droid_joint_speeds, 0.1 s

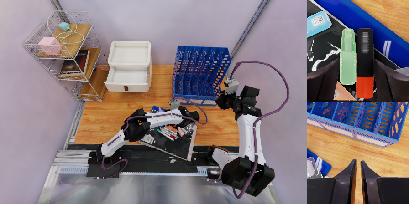R joints -21 59 51 -33 -29 -23, 294 -348 195, 78 21 -58, 26 -97 -1, 8. L joints -69 137 114 -68 -42 -83, 244 -87 37, 62 25 -74, 27 -96 -10, 52. Camera -114 11 860, 51 2 -86, 2 -100 -1

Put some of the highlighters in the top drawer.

[0.00, 0.00, 0.00, 0.00, 0.00, 0.00, 0.92, 0.03, 0.02, 0.50, -0.40, 0.02, 0.03, 0.88]
